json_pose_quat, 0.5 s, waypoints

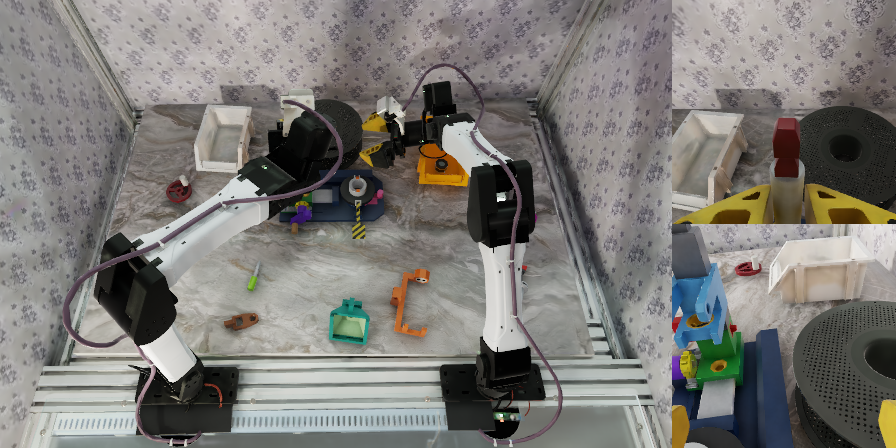R 513 -69 149, 9 95 -29, 99 -11 -5, 80. L 430 81 299, 93 15 -33, 13 -99 -10, 11. Camera -161 -6 947, 49 1 -87, -1 -100 -1
{"right": {"position": [0.513, -0.069, 0.149], "rotation": [0.414, -0.608, -0.523, -0.431], "gripper": 0.080}, "left": {"position": [0.430, 0.081, 0.299], "rotation": [0.079, -0.815, -0.022, -0.573], "gripper": 0.011}}

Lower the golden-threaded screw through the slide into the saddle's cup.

{"right": {"rotation": [0.415, -0.607, -0.525, -0.428]}, "left": {"position": [0.440, 0.079, 0.299], "rotation": [0.060, -0.794, -0.048, -0.602], "gripper": 0.000}}
